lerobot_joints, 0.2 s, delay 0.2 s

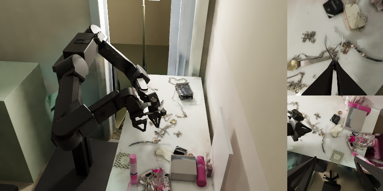R joints -32 69 29 -125 -70 -28 87, 358 -338 237, 32 9 -94, 25 -97 0, 99. L joints 46 -2 -73 82 45 24 -68, 426 -142 56, 27 -36 -90, -74 -67 5, 8. Camera 455 -1309 1062, -8 82 -56, 100 9 0
{"right_j1.pos": -32.2, "right_j2.pos": 68.7, "right_j3.pos": 28.9, "right_j4.pos": -124.6, "right_j5.pos": -70.1, "right_j6.pos": -28.1, "right_j7.pos": 86.6, "right_grip.pos": 99, "left_j1.pos": 45.9, "left_j2.pos": -1.5, "left_j3.pos": -72.9, "left_j4.pos": 81.6, "left_j5.pos": 44.6, "left_j6.pos": 23.8, "left_j7.pos": -68.2, "left_grip.pos": 8}

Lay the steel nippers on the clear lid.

{"right_j1.pos": -32.2, "right_j2.pos": 68.7, "right_j3.pos": 28.9, "right_j4.pos": -124.6, "right_j5.pos": -70.1, "right_j6.pos": -28.1, "right_j7.pos": 86.6, "right_grip.pos": 99, "left_j1.pos": 45.9, "left_j2.pos": -6.9, "left_j3.pos": -69.9, "left_j4.pos": 87.3, "left_j5.pos": 41.8, "left_j6.pos": 33.4, "left_j7.pos": -72.3, "left_grip.pos": 0}
